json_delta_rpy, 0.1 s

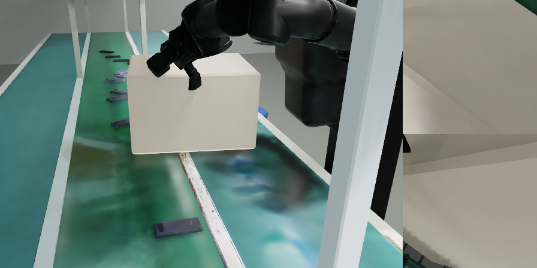R 295 -400 294, 57 61 -55, 6 64 76, 108. L 345 -163 266, -13 -72 -69, 51 -64 57, 108. Camera 562 998 566, -22 -90 -38, -97 24 0

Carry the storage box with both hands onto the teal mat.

{"right": {"position": {"x": -4.0, "y": -1.0, "z": -0.2}}, "left": {"position": {"x": -4.0, "y": -1.1, "z": -0.1}, "rotation": {"roll": -0.2, "pitch": 0.0, "yaw": -0.1}}}
